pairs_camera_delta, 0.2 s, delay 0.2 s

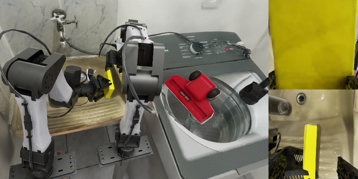R -92 -88 833, -48 42 77, 87 11 49, 64. L -117 -8 857, 77 -9 63, 44 -63 -64, 66. Camera 1253, 14 -63 -77

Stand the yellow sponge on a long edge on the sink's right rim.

R: position x=-16 y=+7 z=+29 rotation rx=-0.2 ry=+2.3 rz=+0.9 grip=-1 | L: grip=-3
